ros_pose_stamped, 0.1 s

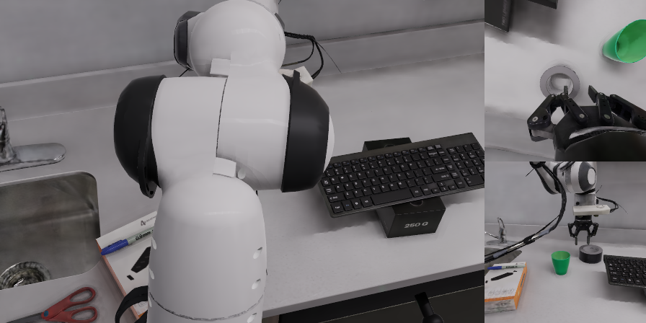R 617 -238 90, 0 0 -100, -25 97 0, 50. Camera -194 11 874, 66 -19 -72, -27 -96 1
pose: {position: {x: 0.6171, y: -0.2377, z: 0.0900}, orientation: {x: -0.127, y: 0.992, z: -0.002, w: 0.002}}
gripper: {position: 0.0502}

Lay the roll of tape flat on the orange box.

pose: {position: {x: 0.6181, y: -0.2370, z: 0.0900}, orientation: {x: -0.128, y: 0.992, z: -0.002, w: 0.000}}
gripper: {position: 0.0499}
